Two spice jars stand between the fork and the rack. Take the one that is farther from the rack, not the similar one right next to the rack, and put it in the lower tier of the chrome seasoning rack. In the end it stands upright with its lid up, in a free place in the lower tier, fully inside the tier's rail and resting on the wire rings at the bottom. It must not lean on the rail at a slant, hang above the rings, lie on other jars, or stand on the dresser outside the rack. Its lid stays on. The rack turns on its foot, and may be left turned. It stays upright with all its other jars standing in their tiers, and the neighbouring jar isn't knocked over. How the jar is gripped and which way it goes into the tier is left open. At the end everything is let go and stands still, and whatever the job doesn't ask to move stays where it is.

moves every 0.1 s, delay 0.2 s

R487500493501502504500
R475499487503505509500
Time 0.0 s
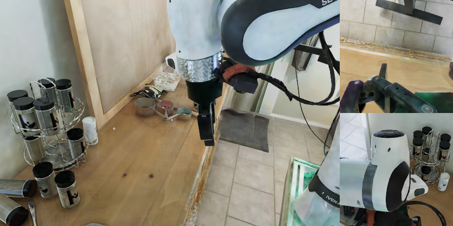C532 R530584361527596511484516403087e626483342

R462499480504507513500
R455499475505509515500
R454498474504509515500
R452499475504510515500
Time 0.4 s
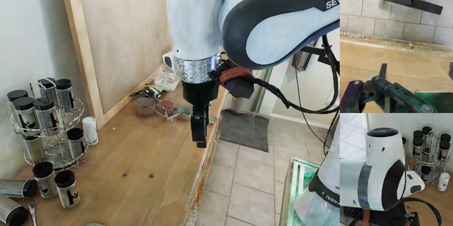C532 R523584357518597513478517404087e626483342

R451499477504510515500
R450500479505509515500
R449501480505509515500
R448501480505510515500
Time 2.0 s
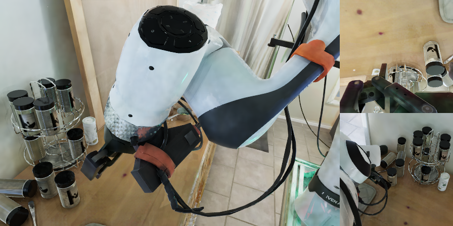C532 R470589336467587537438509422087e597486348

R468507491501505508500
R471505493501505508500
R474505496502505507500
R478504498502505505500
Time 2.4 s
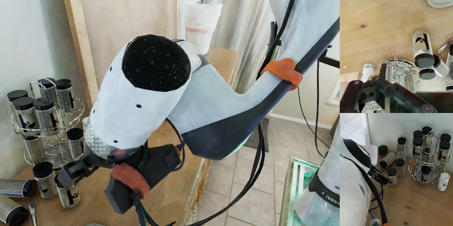C532 R461592333460583538434504425087e588489350

R481503500502504504500
R483502500502504504500
R484502501502504504500
R485502501503504504500
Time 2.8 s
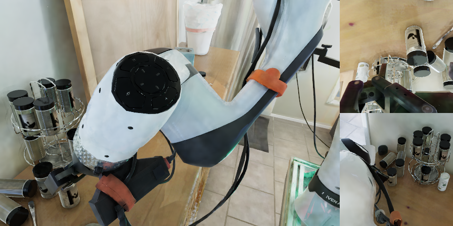C532 R457593332458581540432501426087e583491351

R486501501503503504500
R489500501502503503500
R492499502502502502500
R494498503
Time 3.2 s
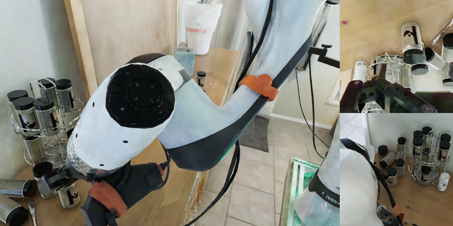C532 R454594332456579542431500428087e581492351

R495498503
R495498503
R496499501
R497499501
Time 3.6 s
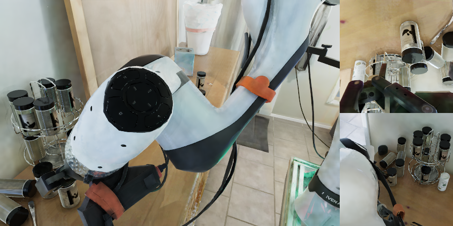C532 R453594332456579543430500428087e580493351

hold
hold
hold
hold
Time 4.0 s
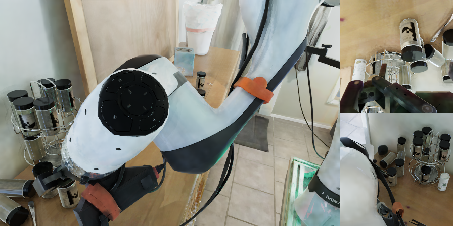C532 R452594333456578544430500429087e579493351

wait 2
R498512502500500500490
R494525505500500500490
R489535509499500499480
R486538511499500499489
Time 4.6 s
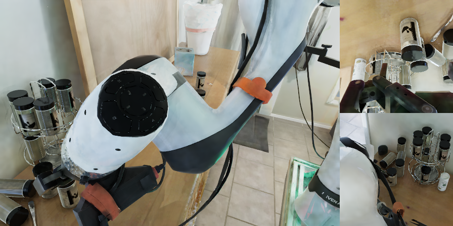C532 R452595333455578544430500429077e577494352

R483535510498500500490
R485523504
R486518501497499501500
R488513500497498501500
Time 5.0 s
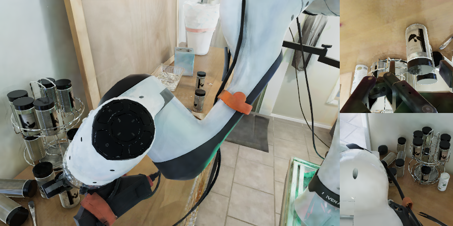C532 R449606338457578546429502430065e572498353

R489512501497498501500
R490511501497498501500
R491511500497498501500
R491510499497498501500
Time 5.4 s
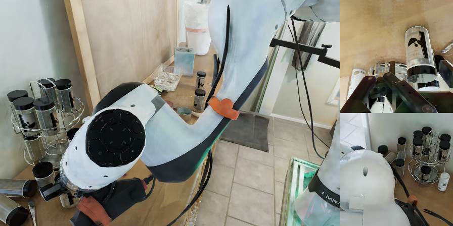C532 R447609340457578546429502430065e569500354

R492509499
R492509499
R493507499
R494505498
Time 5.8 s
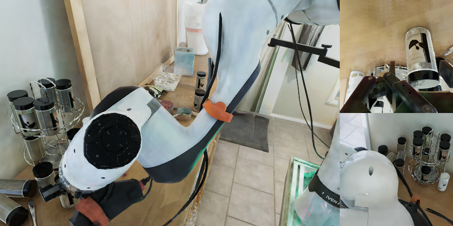C532 R446612341457578546429502430065e567502355

R495504497
R496502496
R496502495
R497501495498499501460
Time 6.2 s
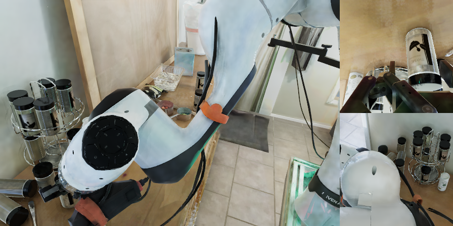C532 R445613342457578546429502430065e566502355

R497501496498499501460
R498501497498499501460
R498501498499499500460
R499501500499500500460
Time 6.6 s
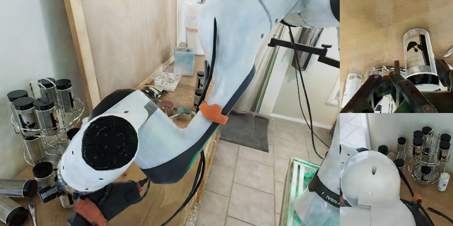C532 R444613341456578544429501429044e566503355

R500501500500500500460
R500501500500500500460
R501501500500500500460
hold
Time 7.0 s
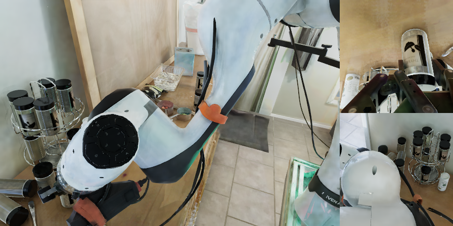C532 R444613341456578544430500429042e566503355

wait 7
R502491501503500503490
R503480502506500507490
R506472504511500513490
R510464508515500518490
R516459513518501521490
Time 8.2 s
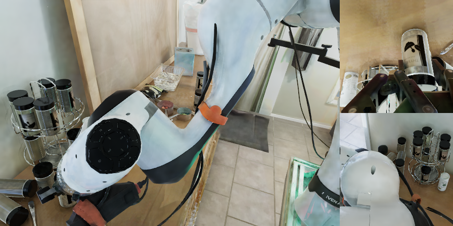C532 R442612340451575545430498428042e566502354

R520456517520502522490
R520456522520503523490
R519457525520503523490
R513465524517502520490
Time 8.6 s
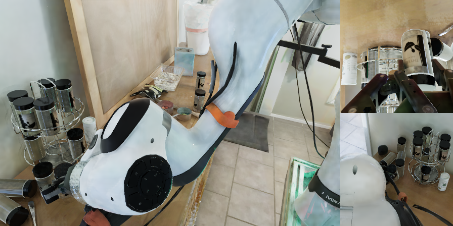C532 R444605342438555556431496427042e569500350

R509472520514502515490
R505478517511502512490
R502480515510502511490
R500483513509501510490
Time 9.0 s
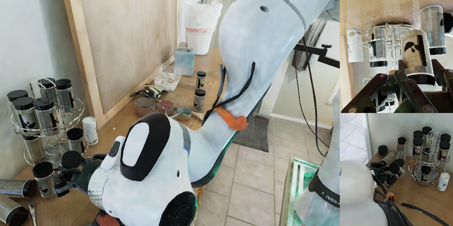C532 R445600347431536563431495427042e571498347

R499487511508501509490
R501489508506501506490
R502490506505502504490
R503489504504502503490
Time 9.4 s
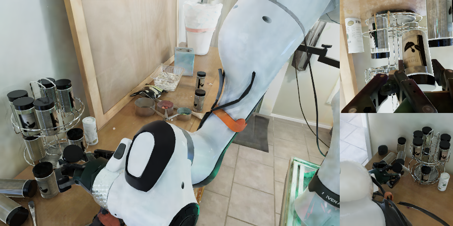C532 R444599350428527564432494427042e570499347

R503488503503502503490
R502488503503501502490
R502489503503501502490
R502490503503501502490
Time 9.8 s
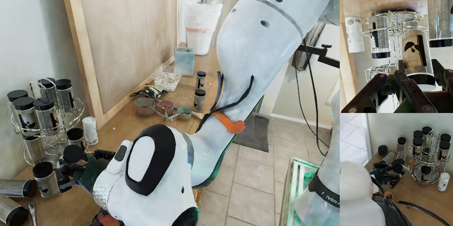C532 R445598350428526565432494427042e570499346

R503492502
R503494500
R503496500
R502497500
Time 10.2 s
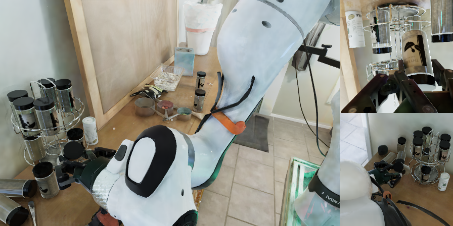C532 R445597351429523566431494428042e570499346

R502498500
R502499500
hold
hold
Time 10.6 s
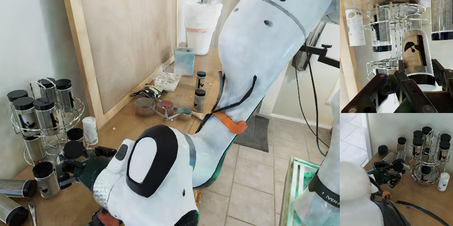C532 R445596351429522566431494428042e570499346

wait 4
R491502509499503499490
R483504518498506498490
R478505524497508499490
R474509526496509500490
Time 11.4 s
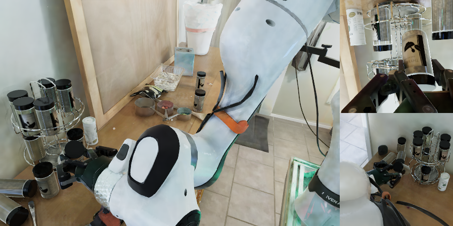C532 R445595352429522567431494428042e570499347

R474515523495509500490
R476521520495509499490
R479525515495509499490
R481526512495509498490
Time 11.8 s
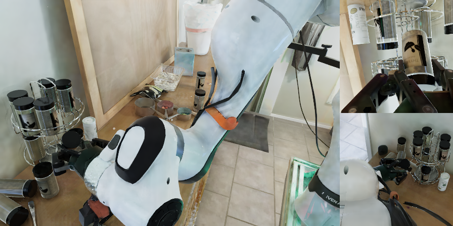C532 R440595359433523571426491433042e568501348

R483525508493509497490
R485524506492509496490
R486521504490508493490
R487518502489508490490
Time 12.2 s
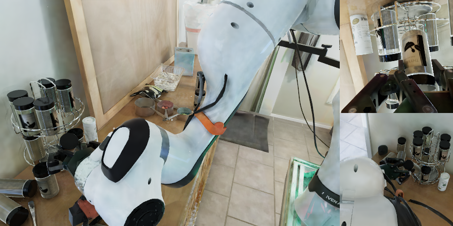C532 R438600362438527574422488439042e564505349

R486516500485507486490
R485513499482507484490
R483511499480507482490
R481510499479506481490
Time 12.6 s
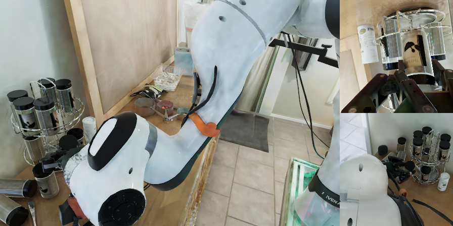C532 R437602363448541575416489447042e562506351

R480512499479505481490
R479513499480505482490
R478516500482505484490
R478519501484505487490
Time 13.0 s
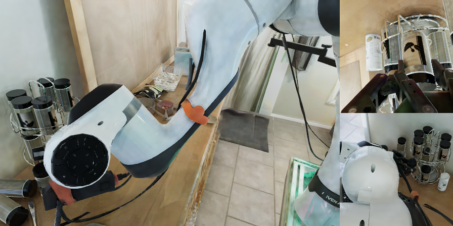C532 R436600363462561570411495455042e562507354

R478523503487505489490
R479524506490505491490
R481523508492505493490
R483523510493505494490
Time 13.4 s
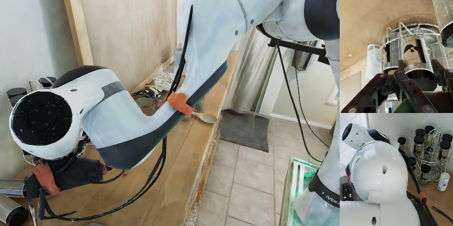C532 R433602362471572563409499460043e559510356

R486521507494505495490
R488519503494504495490
R489518503495504495490
R490518503495503496490
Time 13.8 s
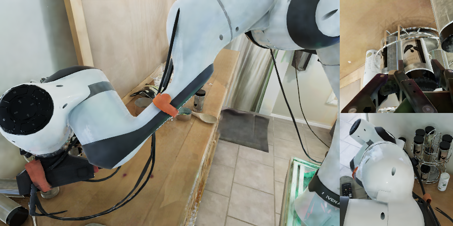C532 R431605365476575561407500463042e555514357

R492518503496503496490
R493518503497502496490
R495518503497502496490
R495518503497502496490
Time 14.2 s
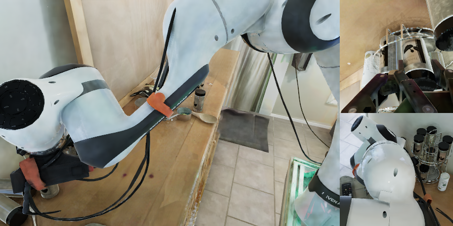C532 R429605365477576560407500464042e554516357

R496518503497502497490
R496518503498502497490
R497519503498501497490
R498519503498501497490
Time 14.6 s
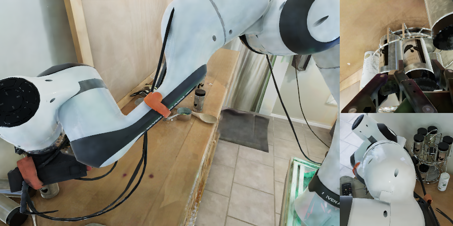C532 R429605365478577560406501465042e554517357

R498518503498501497490
R498518503498501497490
R498518503498501497490
R499508502499501499490
R500498500500500500490
R500498500
R500497500
R500496500497500499490
R500495500495500498490
R498495499493503497490
R496494498491505497490
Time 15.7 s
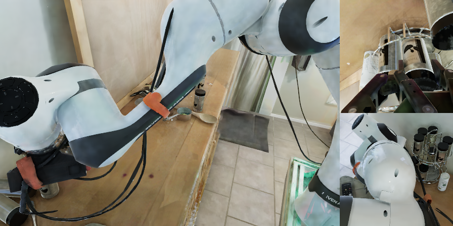C532 R429605364478578559407501464042e553517357

R493495498491507496490
R490497497491508496490
R487501498491508496490
R485504498491508496490
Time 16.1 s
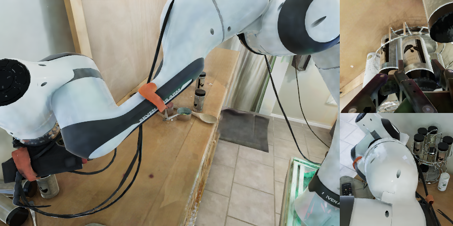C532 R429602365484582555405501470042e553518358

R487505498493506497490
R489505496495504498490
R492504495497502499490
R494502495
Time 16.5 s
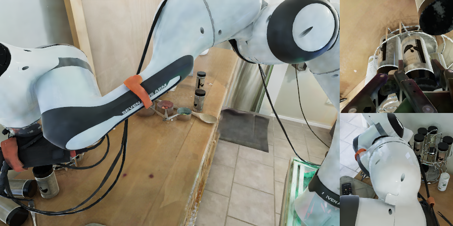C532 R427603365489586551403502475042e550522358

R496501496
R496500496
R497501497
R497501498
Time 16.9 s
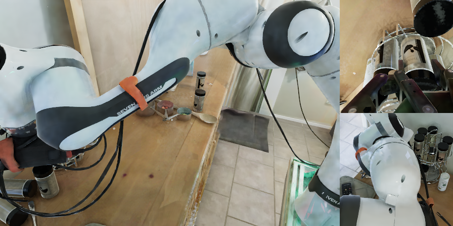C532 R426603365489586550403502476042e549524357

R498501500
hold
hold
hold
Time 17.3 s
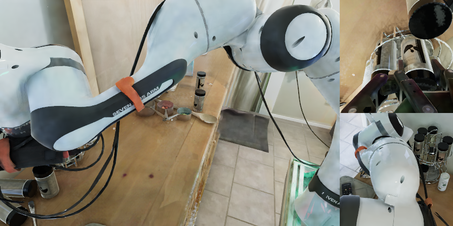C532 R425604364490587549403502476042e548525357

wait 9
R501503499
R501507499
R501507499
R501510499
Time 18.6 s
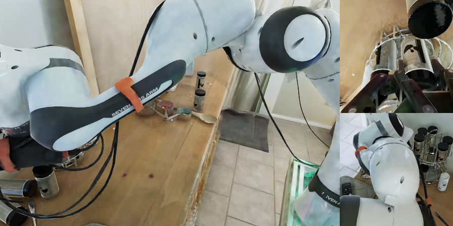C532 R425604364490586549403502476042e548526357

R501513500
R500515500
R500516500
R498516499
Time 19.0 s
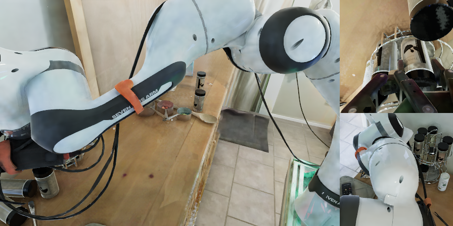C532 R426605365491586550403504476042e548526357

R497514498
R496511498
R496508498
R496507498
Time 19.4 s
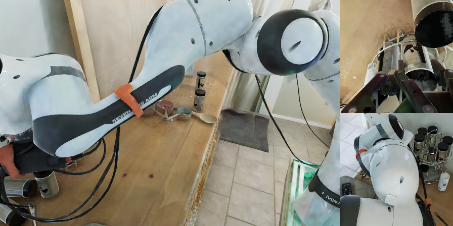C532 R426608365492586550403505476042e547527357

R496506498
R497506498
R499504500
R499502501
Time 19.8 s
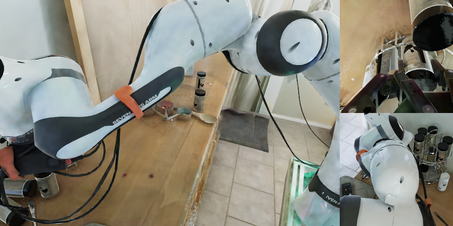C532 R425609364491587549403503476042e547527357

R500502501
R501502501
R501502501
R501502501
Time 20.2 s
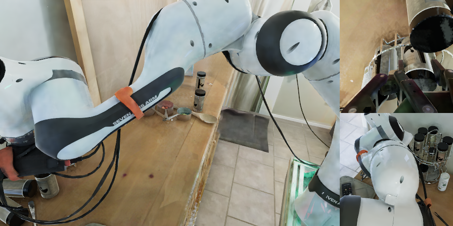C532 R425609364490587549403502476042e547527357

R502502501
R502502501
R502502501
R502502501500500499514
R502502501500500499512
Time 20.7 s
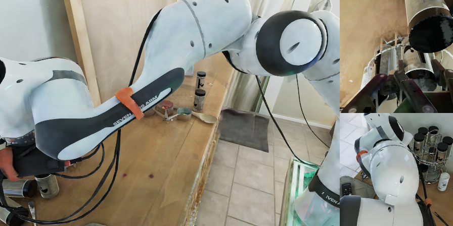C532 R425609364489586549403502476042e547527357

R502502501500500499512
R501501501500500500508
R499497500
R497495499
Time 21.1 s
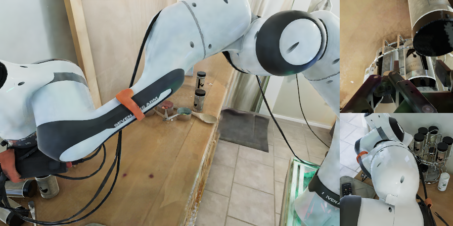C532 R426611365491586549403503476054e547527357

R498495499
R498495499
R499495499
R499496500
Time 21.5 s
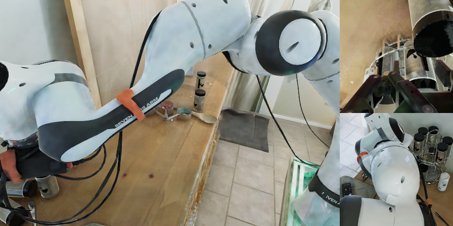C532 R426611364490586549403502476055e547527357

R499497500
R500493497
R501489494
R503480489
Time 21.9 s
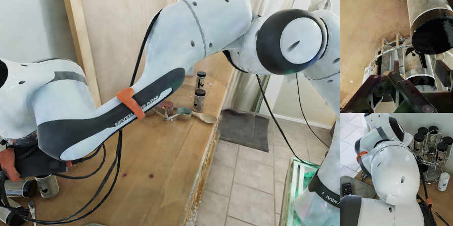C532 R425609364489586549403502476055e548526357

R505473485
R508462479
R511453474501501497500
R513446470500501497532
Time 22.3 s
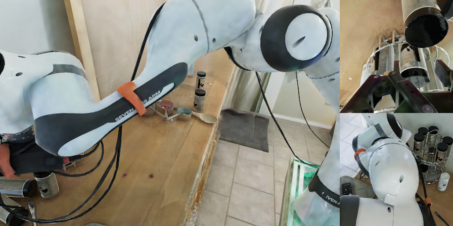C532 R424603361487586549403499475055e549524356

R513442468500501496532
R511459477500500496530
R509478487500500496521
R506495495499500495512
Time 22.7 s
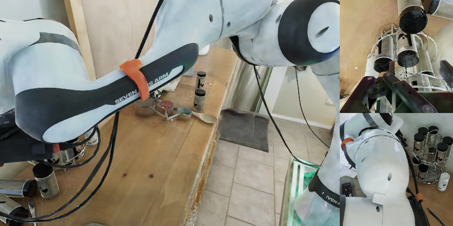C532 R426586353487586550403499476074e551520352

R505504500499500495500
R504506500499500495500
R504506500499500495500
R502505499499500496500
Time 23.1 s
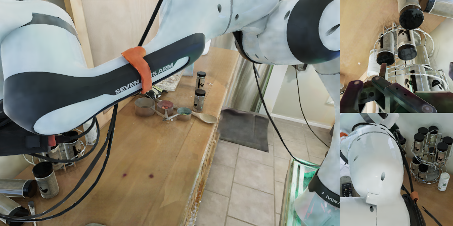C532 R427584352487586550403500476087e552519350

R500503499
R499502498
R499500498
hold
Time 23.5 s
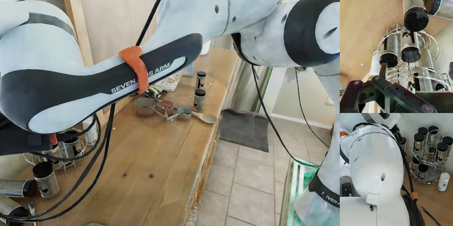C532 R428585352490587549403503476087e551520350

hold
hold
hold
hold
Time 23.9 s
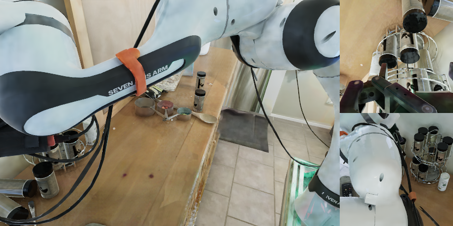C532 R428585351491587549403503476087e551521349

hold
hold
hold
hold
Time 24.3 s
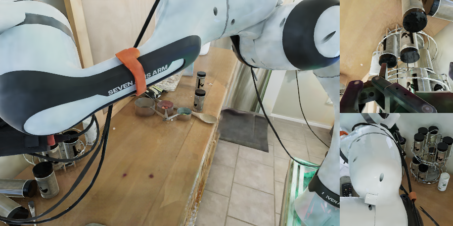C532 R428585351491586549403503476087e551521349

hold
hold
hold
hold
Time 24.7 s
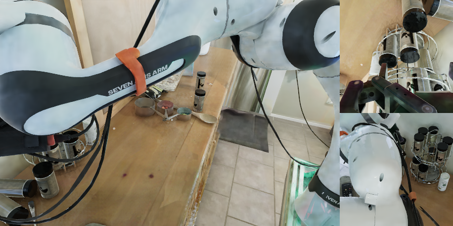C532 R428585351491586549403503476087e551521349

hold
hold
hold
hold
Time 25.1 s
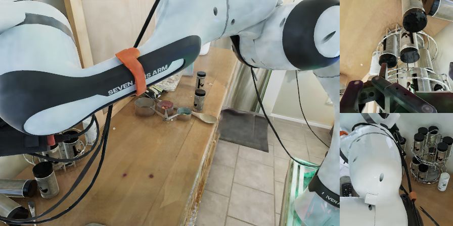C532 R428585351491586549403503476087e551521349

done
